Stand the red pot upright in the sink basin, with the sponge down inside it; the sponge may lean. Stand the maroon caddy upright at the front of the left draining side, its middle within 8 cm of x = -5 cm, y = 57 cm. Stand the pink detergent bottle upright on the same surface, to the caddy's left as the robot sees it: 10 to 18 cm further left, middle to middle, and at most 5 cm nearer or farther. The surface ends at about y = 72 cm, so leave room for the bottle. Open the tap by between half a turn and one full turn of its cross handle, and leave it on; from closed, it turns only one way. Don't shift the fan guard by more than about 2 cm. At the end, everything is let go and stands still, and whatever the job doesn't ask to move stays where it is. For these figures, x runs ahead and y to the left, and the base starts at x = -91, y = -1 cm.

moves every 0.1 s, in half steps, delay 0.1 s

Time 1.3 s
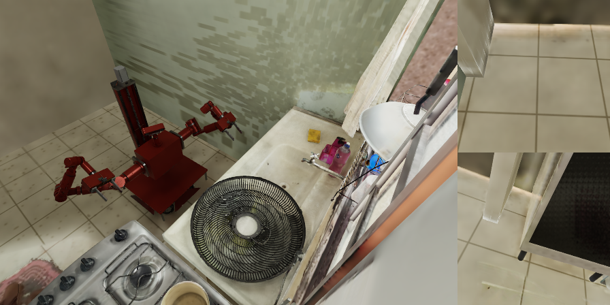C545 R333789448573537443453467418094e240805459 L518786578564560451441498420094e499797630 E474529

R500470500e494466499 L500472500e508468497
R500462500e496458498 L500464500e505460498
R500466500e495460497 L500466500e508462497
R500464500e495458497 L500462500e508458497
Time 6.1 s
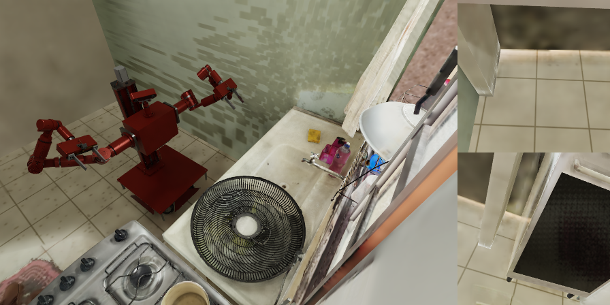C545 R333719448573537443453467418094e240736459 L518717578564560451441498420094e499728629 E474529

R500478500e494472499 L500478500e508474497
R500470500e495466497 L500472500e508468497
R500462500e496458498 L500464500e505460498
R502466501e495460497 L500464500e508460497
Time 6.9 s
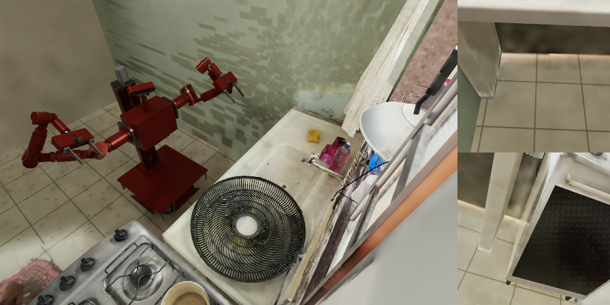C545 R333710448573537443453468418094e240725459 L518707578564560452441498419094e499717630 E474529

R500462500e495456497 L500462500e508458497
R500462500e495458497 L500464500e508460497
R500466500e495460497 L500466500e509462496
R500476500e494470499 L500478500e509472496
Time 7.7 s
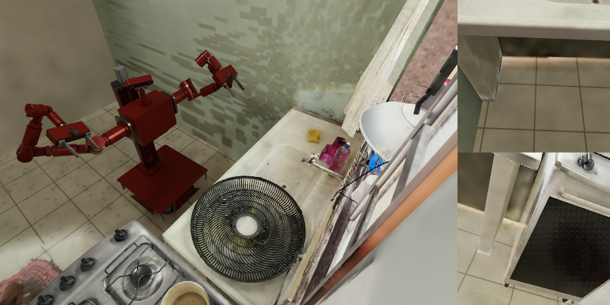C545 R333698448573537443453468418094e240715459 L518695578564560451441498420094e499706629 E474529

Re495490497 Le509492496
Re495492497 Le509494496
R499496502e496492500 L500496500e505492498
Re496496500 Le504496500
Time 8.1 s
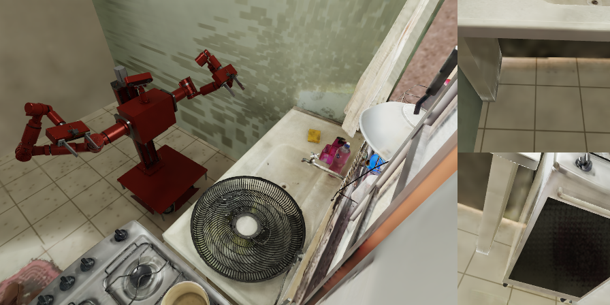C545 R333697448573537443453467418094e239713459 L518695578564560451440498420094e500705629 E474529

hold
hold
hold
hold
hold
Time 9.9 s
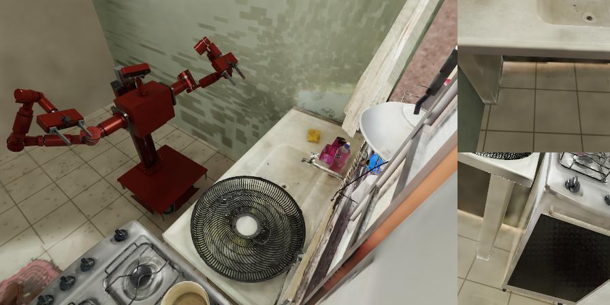C545 R333678448573537443453467418094e240695459 L518675578564560451441498419094e499687630 E474529

R500462500e494456499 L500464500e508460497
R500462500e496458500 L502464501e506460497
R500466500e495460497 L500464500e508460497
R500464500e495456497 L500462500e508458497
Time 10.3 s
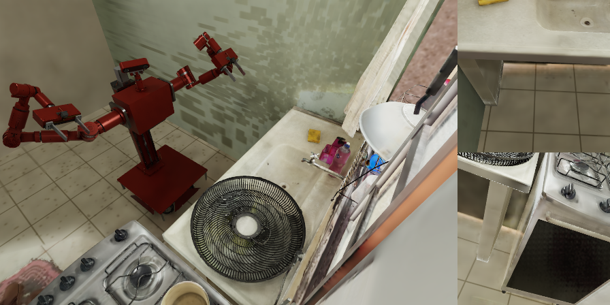C545 R333670448574537443453468418094e240687459 L518668579564560452441497419094e499679630 E474529

R500468500e493458496 L500464500e511460497
R500476500e492470498 L500478500e511472497
R500476500e494470499 L500478500e508472497
R500472500e495464497 L500472500e508466497
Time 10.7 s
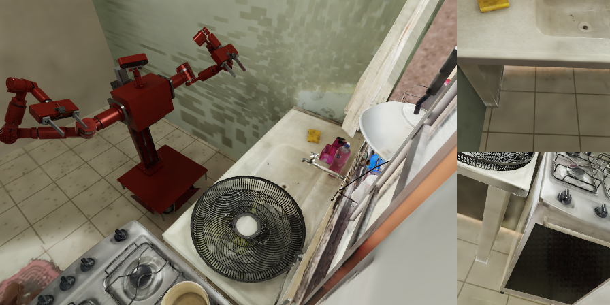C545 R333665448573538443453467418094e240681459 L518663578564560451441498420094e499673630 E474529

R500462500e495458497 L500462500e508458497
R500462500e496458498 L500464500e505460498
R500466500e495460497 L500466500e508462497
R500464500e494458499 L500462500e508458497
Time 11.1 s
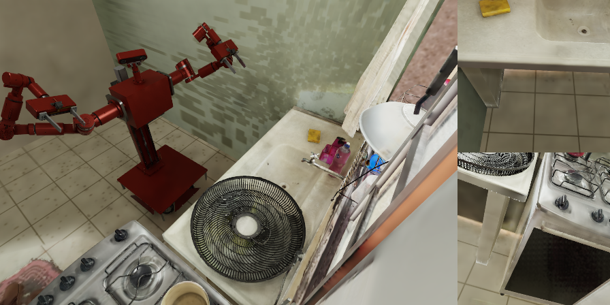C545 R333658448574537443453468418094e240675459 L518655579564560452441497419094e499667630 E474529

R500466500e492458498 L498464499e509460496
R500476500e493470496 L500478500e511472497
R500478500e495472497 L500478500e508474497
R500472500e495466497 L500470500e508466497
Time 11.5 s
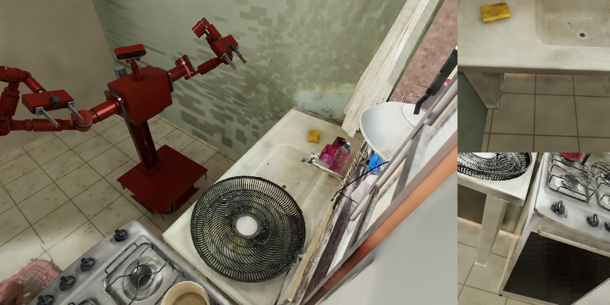C545 R333653448573538443453467418094e240669459 L518650578564560452441498420094e499661630 E474529

R500462500e496458498 L500464500e508460497
R500480500e494472499 L500480500e508476497
R500490500e494484499 L500490500e508486497
Re495492497 Le508494497
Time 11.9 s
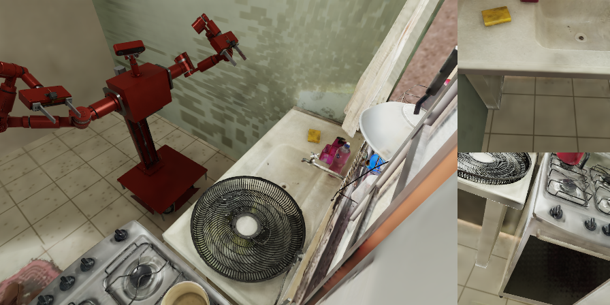C545 R333648448573537443453468418094e240665459 L518646579564560451441498419094e499657630 E474529

Re495494497 Le508494497
Re494494499 Le508496497
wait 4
B505499501
B510499502
B515498503
B518497504
B518497504
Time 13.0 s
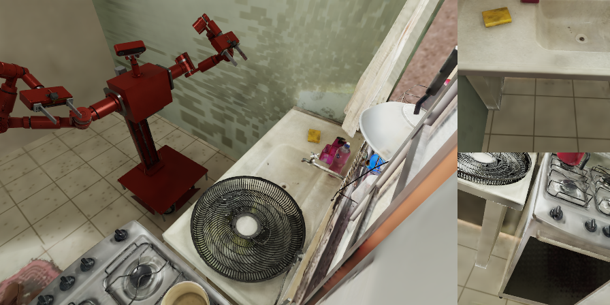C545 R335648446573537443453468418094e243665457 L520646577564560452441498419094e501657629 E474529

B518497505
B518497505
B518497505
B518497505
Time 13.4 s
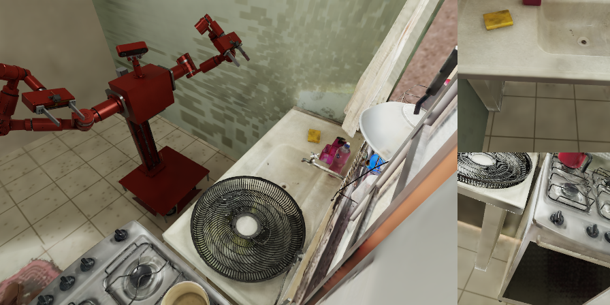C545 R340648442574537444454468417094e248665453 L524646576564560452442498419094e504657627 E474529

B518497504
B518497504
B518497504
B518497505
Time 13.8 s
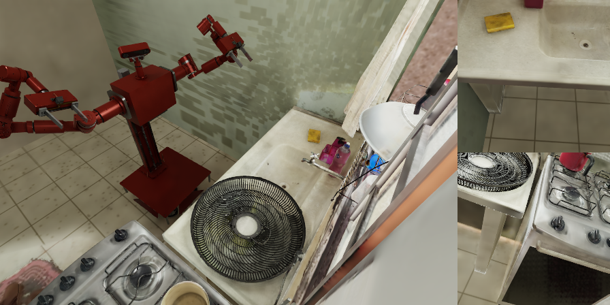C545 R345648439574537445455468417094e252665448 L528646574565560453443498418094e507657624 E474529

B518497505
B518497505
B518497505
B519497505
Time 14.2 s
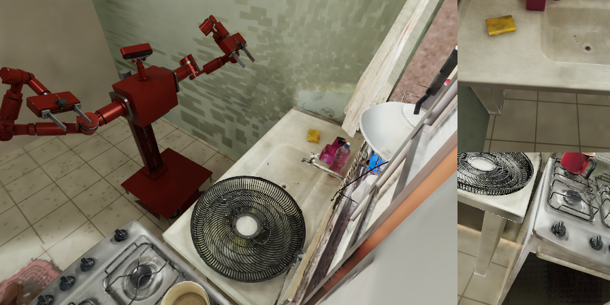C545 R350648435575537445455468417094e257665444 L531646572565560454443498418094e510657622 E474529

B519497505
B519497505
B518498505
B518498505
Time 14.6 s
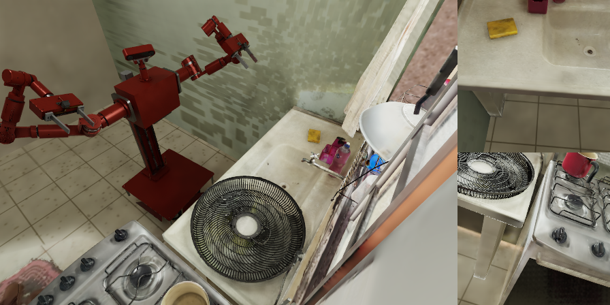C545 R355648432575537446456468416094e262665440 L535646570566560454444498417094e513657621 E474529

B518497504
B518497504
B518497505
B518497505
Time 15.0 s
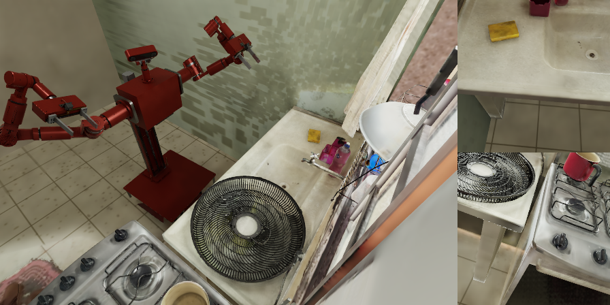C545 R360648428576537447457468416094e267665435 L539646568566560455445498416094e517657619 E474529

B518497505
B518497505
B518497504
B518497504
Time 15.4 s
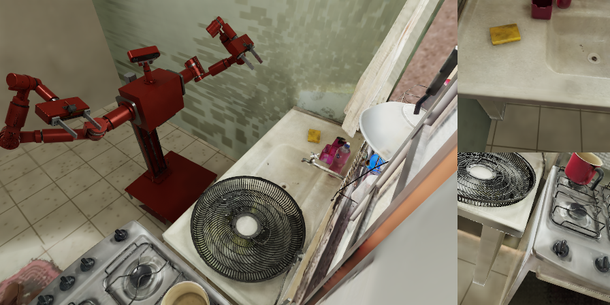C545 R365648425576537448458468415094e272665431 L542646567567560455446498416094e520657617 E474529

B518497505
B519497505
B519497505
B519497505
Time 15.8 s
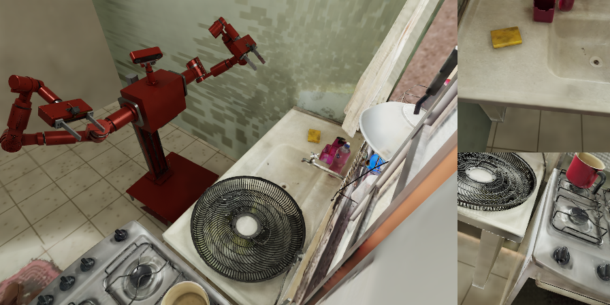C545 R371648422577537448459468415094e277665427 L546646565567560456447498415094e523657615 E474529

B518497505
B518497505
B518497505
B518497505
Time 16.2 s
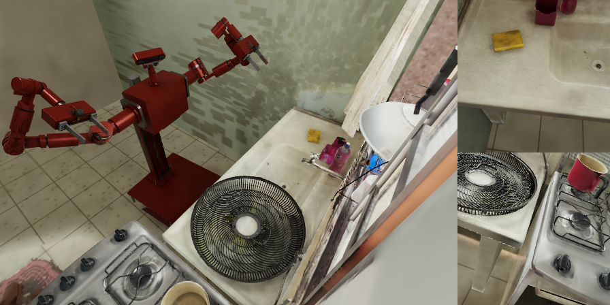C545 R375648419577537449459468415094e282665423 L550646564567560457447498415094e526657613 E474529

B518497504
B518497504
B518497504
B518497505
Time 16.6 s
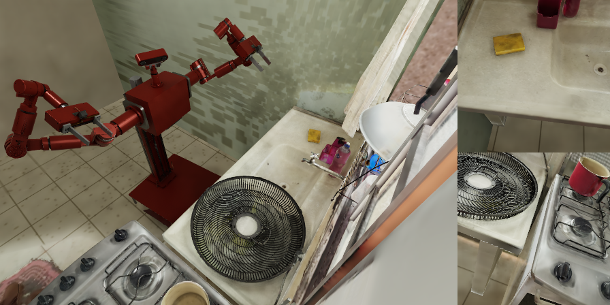C545 R380648415578537450460468414094e287665419 L554646562568560457448498415094e530657611 E474529

B518497505
B518497505
B518497505
B518497505
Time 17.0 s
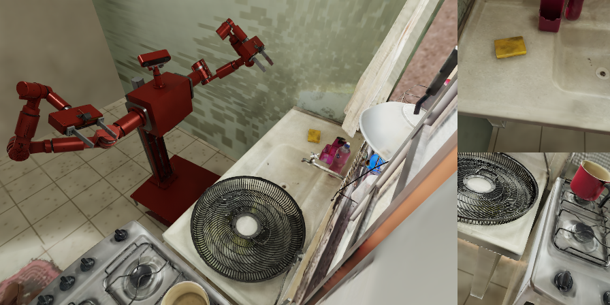C545 R386648412578537451461468414094e293665414 L558646560568560458449498414094e533657609 E474529

B518497505
B518497505
B518497505
B518497504
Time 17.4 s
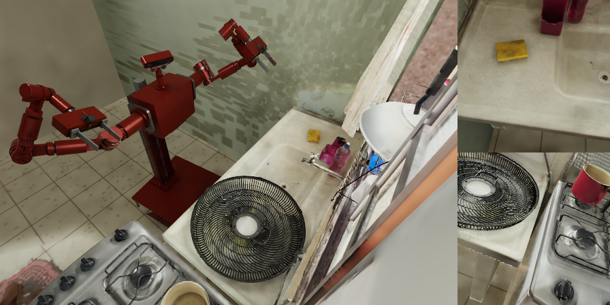C545 R391648409579537451462468413094e297665411 L561646559569560459450498413094e536657608 E474529

B518497504
B518497504
B518497505
B518497505
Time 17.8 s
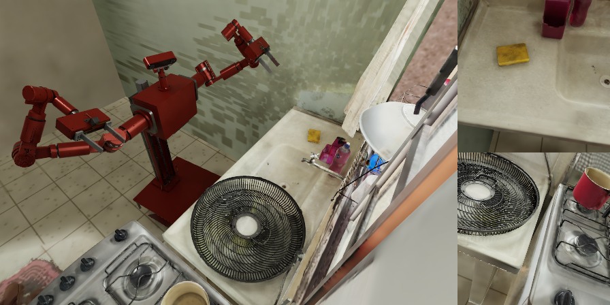C545 R396648406579537452463468413094e303665407 L565646557569560459451498413094e540657606 E474529

B518497505
B519497505
B519497505
B519498505
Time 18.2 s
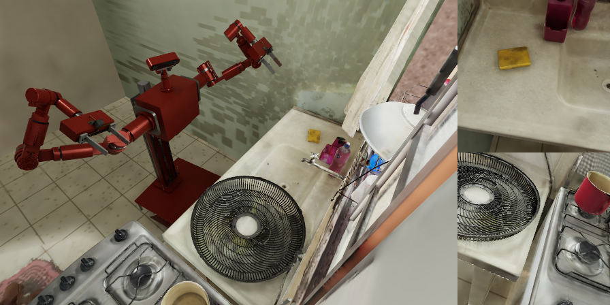C545 R401648403580537453464468413094e308665403 L569646556569560460452498413094e543657605 E474529

B518498505
B518498505
B518498505
B518498504
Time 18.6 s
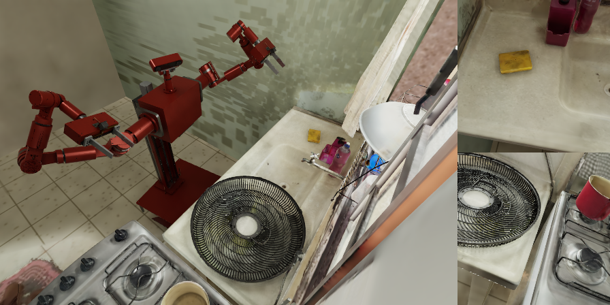C545 R407648399580537454465468412094e314665398 L573646555570560461452498412094e547657603 E474529

B518498504
B518498505
B518498505
B518498505
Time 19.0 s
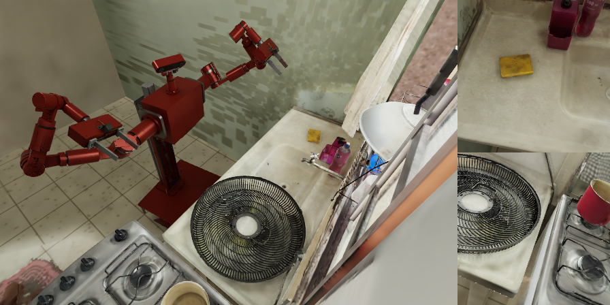C545 R413648396581537454465468412094e319665394 L577646553570560461453498412094e550657601 E474529

B519498505
B519499505
B519499505
B518499504
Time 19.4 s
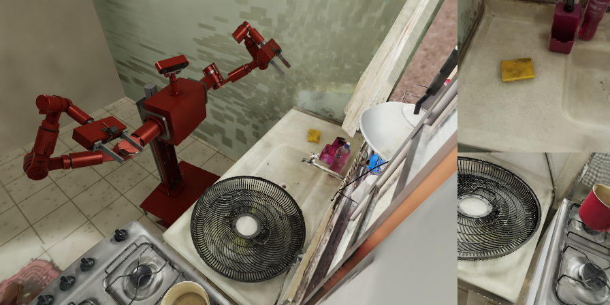C545 R418648394581537455466468412094e325665391 L581646552571560462454498411094e554657599 E474529

B518499504
B518498505
B518498505
B519498505
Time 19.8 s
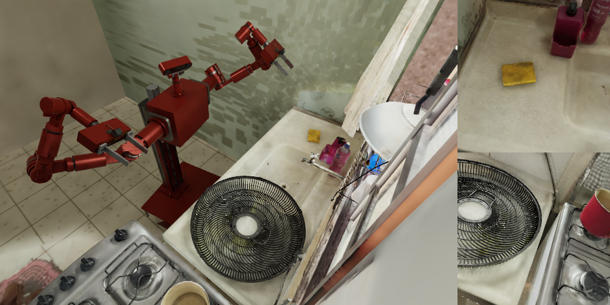C545 R423648391582537456467468411094e330665387 L585646550571560463455498411094e557657598 E474529

B519499505
B519499505
B518499504
B518499504
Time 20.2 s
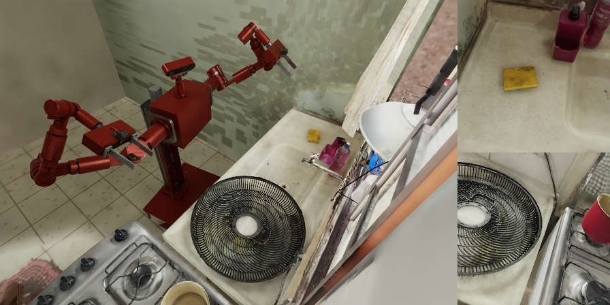C545 R428648388582537457468468411094e335665384 L588646549571560463456498410094e560657596 E474529

B518499505
B518499505
B518499505
B518498505
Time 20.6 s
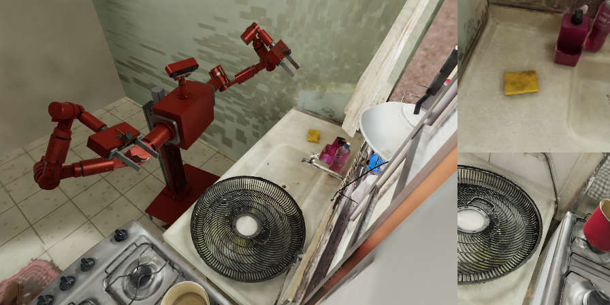C545 R434648386582537457469468411094e340665380 L592646548572560464457498410094e564657595 E474529

B518498505
B519498505
B519499505
B519499505
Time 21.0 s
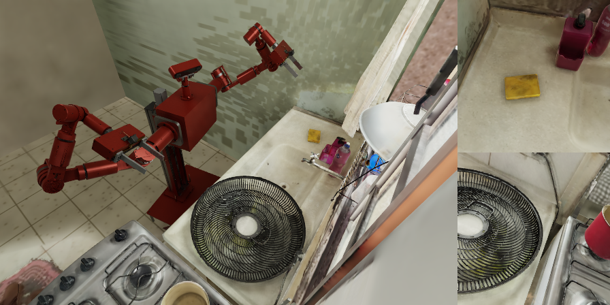C545 R440648382583537458470468410094e347665376 L597646547572560465458498409094e567657593 E474529

B519499504
B518499504
B518499505
B518499505
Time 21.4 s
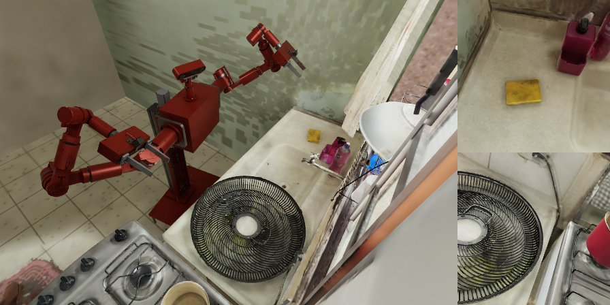C545 R445648380583537459470468410094e352665372 L601646545572560465458498409094e571657592 E474529

B518498505
B514499503
B509499502
hold
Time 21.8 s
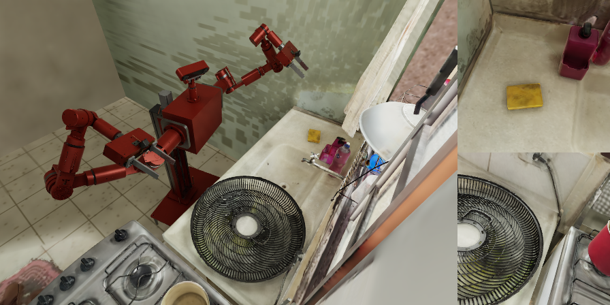C545 R450648378584537460471468410094e357665370 L604646545573560466459498409094e574657591 E474529

hold
hold
hold
R508508475505504504500 L493506499
R515516450509508505500 L487512500500500503500
